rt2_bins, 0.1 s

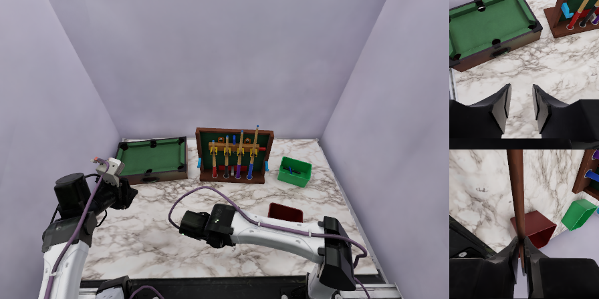R 177 -52 159, 47 -11 -88, 87 -15 48, 10. L 282 302 243, 86 -28 -43, -31 -95 0, 31. Camera -96 -5 840, 68 -2 -73, -2 -100 1

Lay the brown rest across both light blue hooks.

0 136 131 131 128 123 131 255 128 128 128 128 128 128 164
